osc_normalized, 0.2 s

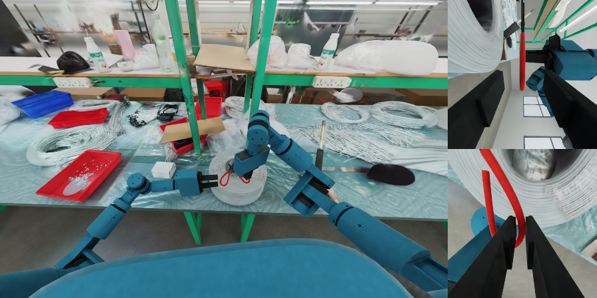R 461 -157 215, 2 2 -100, 42 -91 -1, 10. L 453 -11 209, 2 -100 0, 0 0 100, 43. Base. Head -6 43. Camera 59 -8 766, 73 -8 -68, -10 -99 0

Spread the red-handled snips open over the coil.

[0.008, 0.005, -0.060, 0.007, 0.000, 0.001, 1.00, -0.005, 0.066, 0.018, 0.001, -0.008, -0.001, -0.19, 0.000, 0.000, 0.000, 0.000, 0.000]
